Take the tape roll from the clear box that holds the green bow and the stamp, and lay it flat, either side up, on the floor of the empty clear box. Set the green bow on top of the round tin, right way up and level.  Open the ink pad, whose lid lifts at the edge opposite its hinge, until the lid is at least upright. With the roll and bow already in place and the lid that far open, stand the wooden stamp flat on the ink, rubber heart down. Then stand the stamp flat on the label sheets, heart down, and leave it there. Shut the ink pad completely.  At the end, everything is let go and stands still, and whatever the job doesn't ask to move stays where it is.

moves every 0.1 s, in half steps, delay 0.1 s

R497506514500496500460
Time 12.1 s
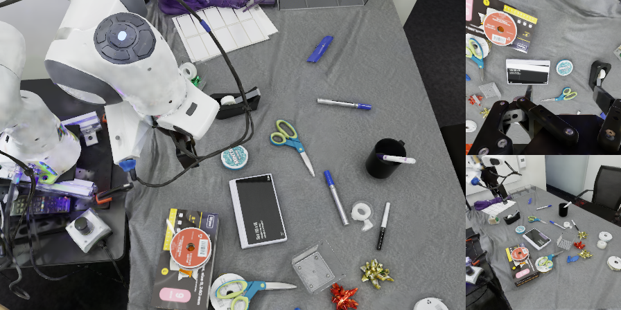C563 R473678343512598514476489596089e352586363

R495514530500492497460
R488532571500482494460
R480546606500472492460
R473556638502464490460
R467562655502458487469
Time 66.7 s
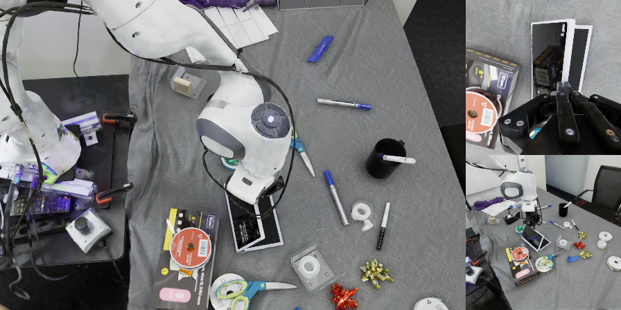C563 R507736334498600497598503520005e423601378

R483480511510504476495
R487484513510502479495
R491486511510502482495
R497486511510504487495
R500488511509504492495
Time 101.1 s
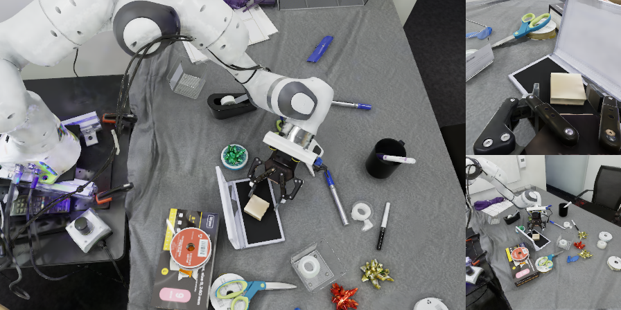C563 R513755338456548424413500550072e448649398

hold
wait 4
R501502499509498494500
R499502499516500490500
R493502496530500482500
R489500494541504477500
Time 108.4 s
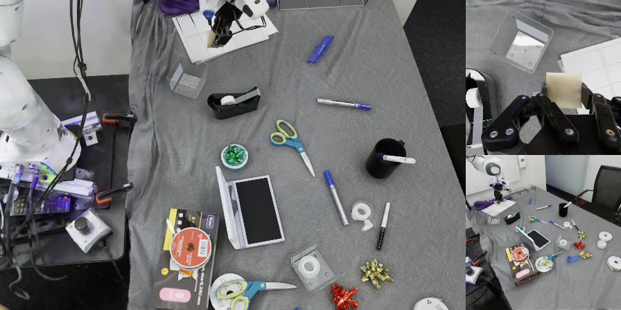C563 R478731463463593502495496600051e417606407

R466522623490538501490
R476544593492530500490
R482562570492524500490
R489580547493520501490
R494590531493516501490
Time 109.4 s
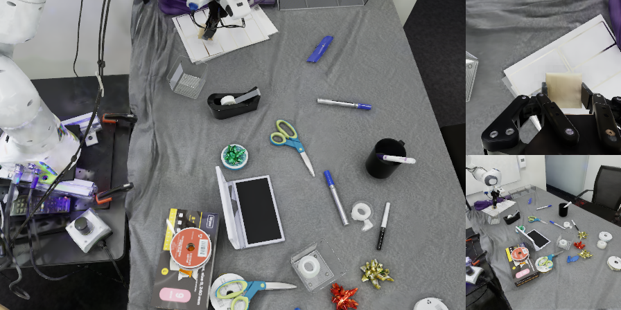C563 R471754488462592509517498598051e422621420

R499522504494506500490
R497514503494504500490
R499510501494504500490
R499508501494504500490
R499508501494504500490
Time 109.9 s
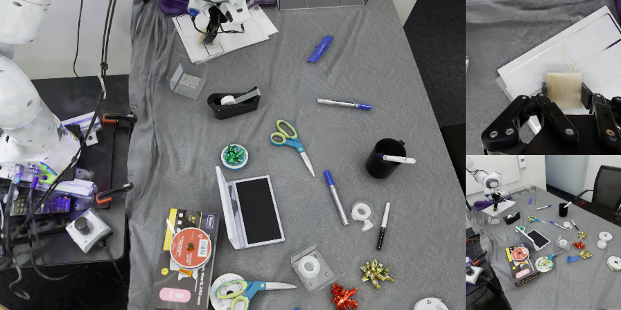C563 R471759488462592509518498598051e423624421

R497506500494502500490
R497506500496502499490
R497506500496502499490
R497506500496502499490
R497506500496502499490
R497506500496502499490
R497506500496502499515
R497506500496502499515
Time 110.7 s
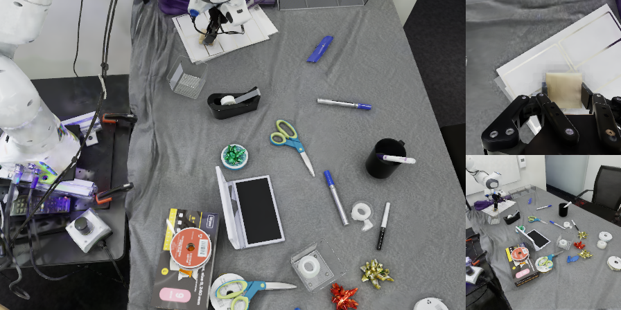C563 R471760488462592509519498598051e424625422

R497506500496502499515
R497502500494502500509
R500496500
R503490497
R504490493
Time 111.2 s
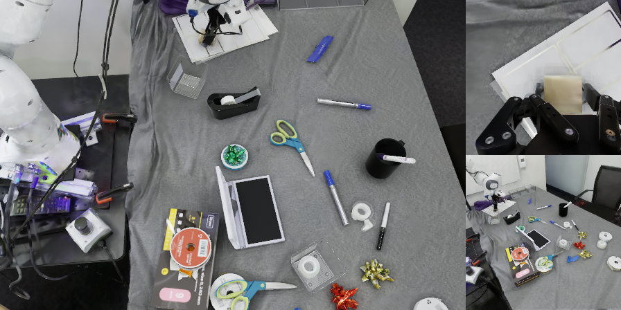C563 R470762489463592509520499598066e424626423

R503492489
R499492490
R497494491
R496494496
R496494496
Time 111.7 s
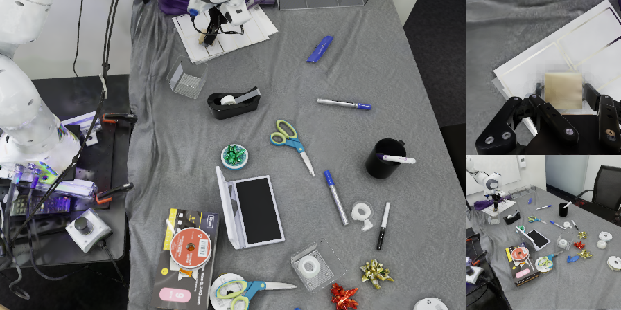C563 R471761489463593508520500598066e423626423

R497494497
R497496497
R499496499
R499496499
hold
hold
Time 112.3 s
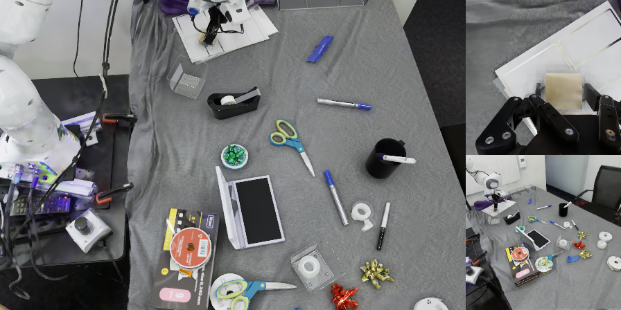C563 R471761488463592507520500598066e423625423

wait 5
R503486497
R510472496
R518444496
R526420495
R524386485501502499494
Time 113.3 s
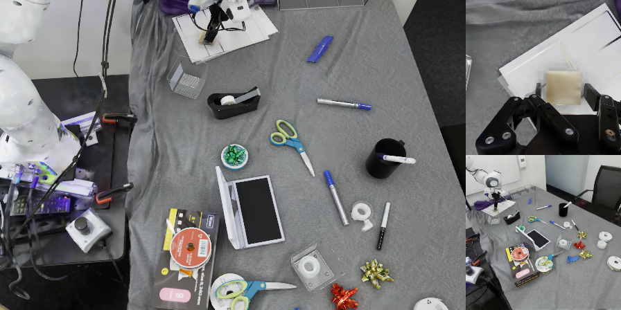C563 R472756488463593507520501598066e422623421

R523360475501506499494
R515350452499510499500
R508352431497514497500
R503386391494522497500
R500420360493528496500
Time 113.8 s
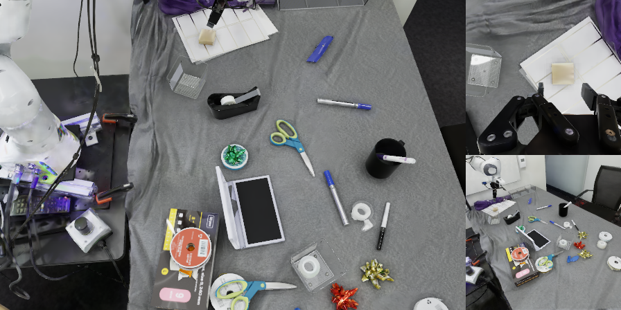C563 R477731481465593507525502597060e417610413

R498458332492534494500
R500484319493538493500
R502498319493540490500
R504502320492540489500
R505500325492540486500
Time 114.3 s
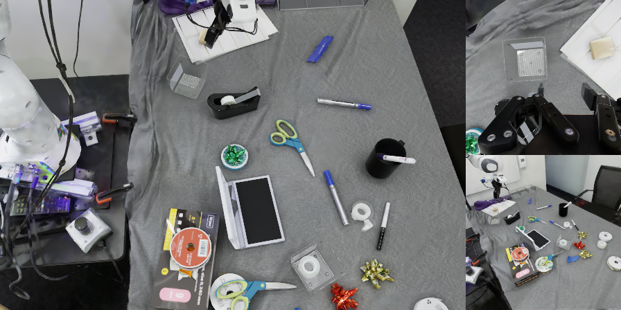C563 R479724448469595508546508588060e409597399

R508498328492540486500
R509496329492540486500
R511494328492540486500
R515494329492540486500
R516494330492538486500
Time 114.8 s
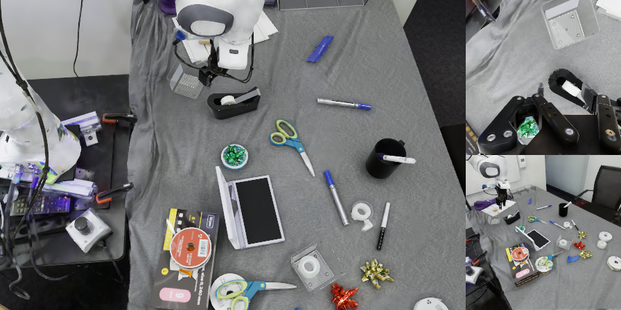C563 R481724413476597507568512572060e402590386

R519494331492538486500
R521494329490538484500
R523496329490540484500
R525496328490540484500
R526496326490538484500
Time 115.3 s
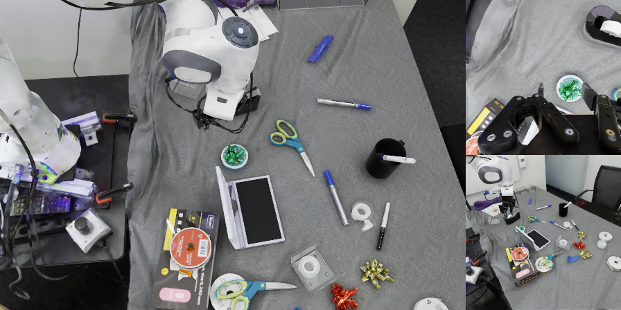C563 R482724378483598505585512551060e398587376

R528496325489538486500
R529496335489536486500
R530498345487534487500
R533508367489528489500
R533516384489524491500
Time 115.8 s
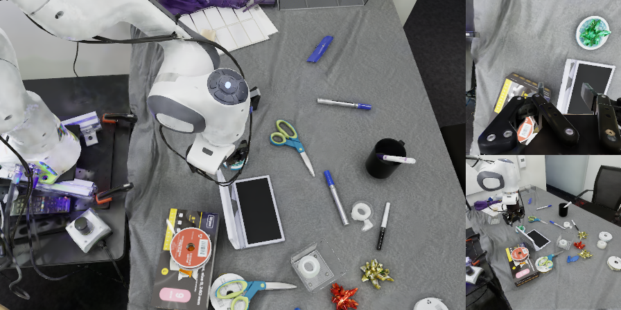C563 R483723347491600503596508528060e398587370

R536524414490516493500
R536528437492512494500
R539524462493506496500
R537518478496504496500
R536510485
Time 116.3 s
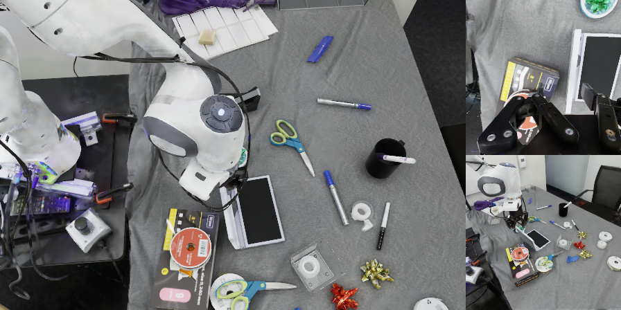C563 R483726334493600500598507519060e401588369

R534506486
R536504488
R534504489
R528506489
R518506493
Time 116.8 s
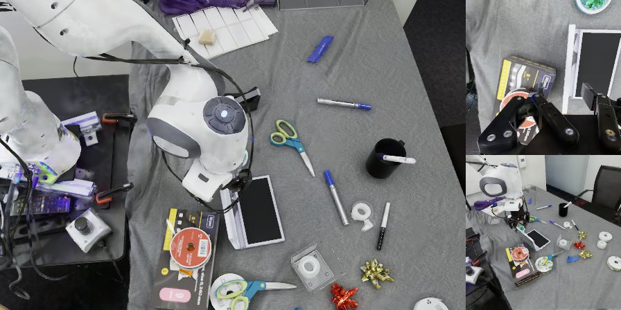C563 R486726333494600500598506517060e403589369

R510506496
R503502497
hold
R497496500
R497496503
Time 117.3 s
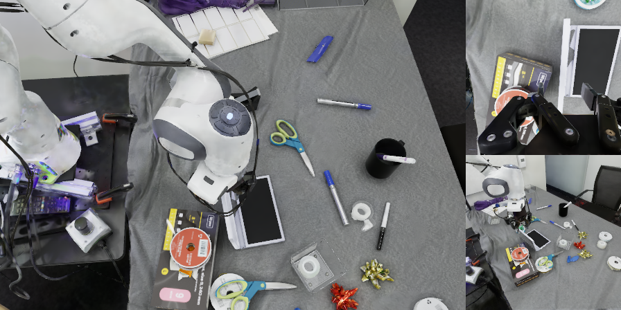C563 R488728332494600499598506518060e406590370

R497496503
R499496504
R499496504
R499496504
R497496503
R497496503
R497496503
R497498503
R496498501
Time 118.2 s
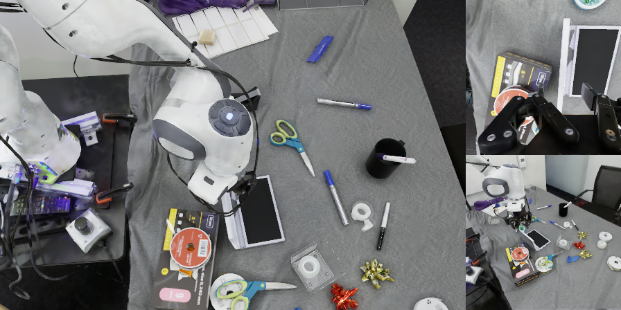C563 R488727332495600499598505518060e405590370

R494500503
R494502503
R496502501
hold
hold
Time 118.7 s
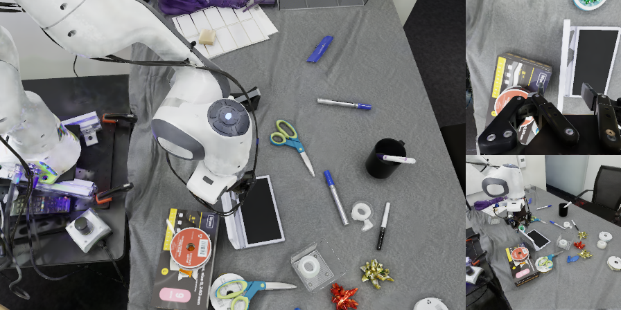C563 R488727333495600499598505518060e405590370

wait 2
R500506500
R500512500
R503528500
R507544499
R510558496
R513568493
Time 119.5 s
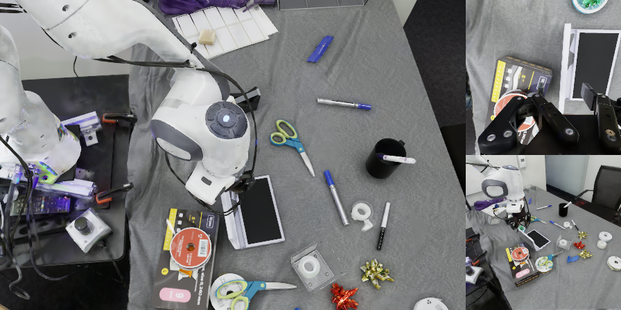C563 R487729334495600501598504518060e406590370

R519560490494498506475
R526546492494498508475
R543528492493498513479
R558516494491498517489
R571514498493500524500
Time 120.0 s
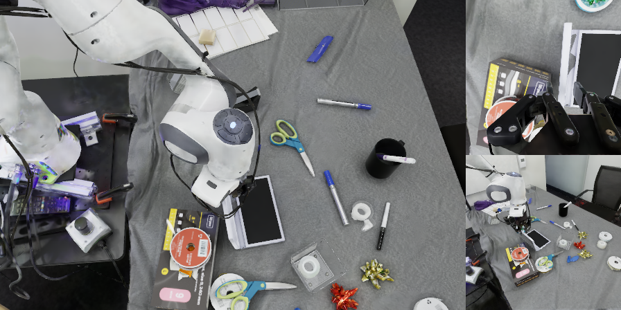C563 R489736335493600500598507519036e413594372

R582518501491502528500
R588528501488502531500
R589538500487502535500
R586552497484502538500
R585560493483502539500
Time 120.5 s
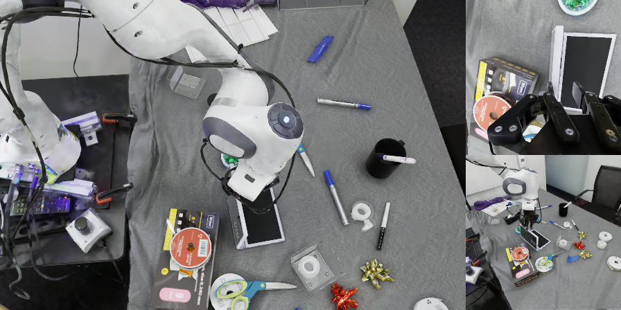C563 R501736338478598500596521520035e425603376

R579568490483502537500
R575574488483502534500
R562572487484502529500
R554568487486502525500
R544562488487502521500
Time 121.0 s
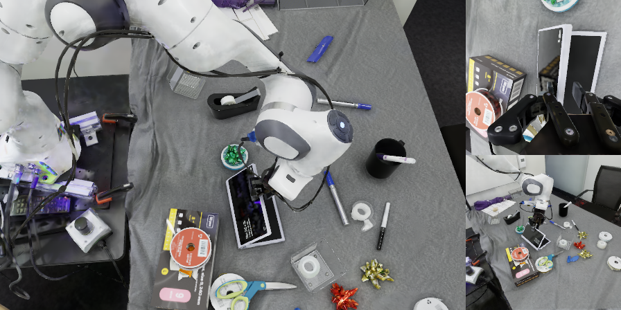C563 R512745340461592496590539520035e441620378

R538558488487502518500
R533556491488502517500
R531556492489502514500
R530550493489502511500
R528544495490504510500
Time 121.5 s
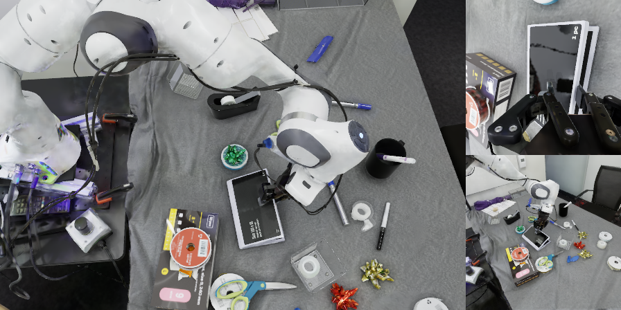C563 R516753339454588494586547519035e448634376

R530534496490504507500
R531526498491504506500
R533516499491502506500
R531510500491502506500
R527494502490504504500
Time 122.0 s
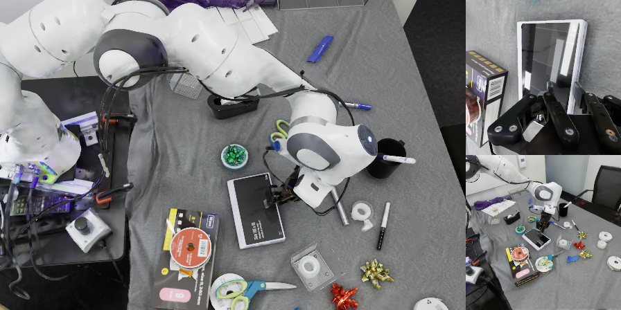C563 R520756339452587493585549519035e450641375

R523482500491504503500
R517476500491504503500
R513474499493504504500
R507482499491504506500
R503490497491504506500
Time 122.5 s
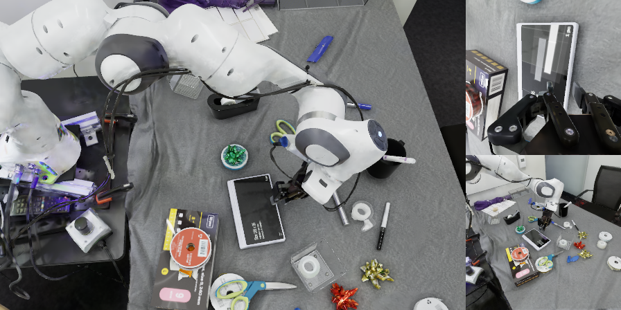C563 R524751340452587494585548519035e451643374

R500498497490502504500
R499504496490502504500
R497504497490502504500
R497504497490502504500
R499506496490502504500
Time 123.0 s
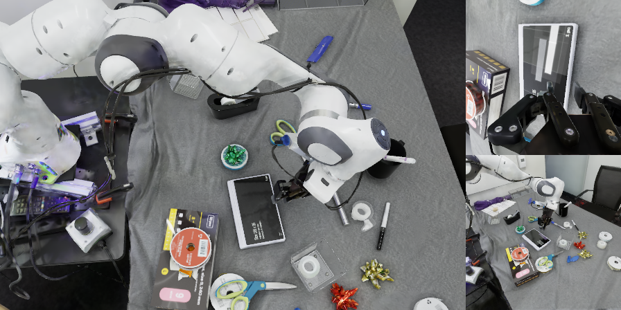C563 R524750340452587494585549518035e451643374

R500506497491500503500
R503508497494500503500
R503506497
R503504497
R501500496
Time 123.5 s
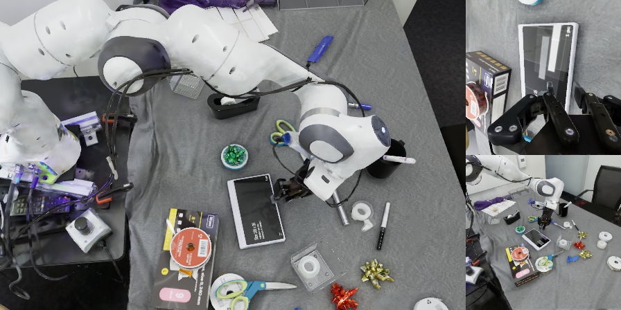C563 R524751340450586491585551516035e451645374

R501498496
R499496496
R500498497
hold
hold
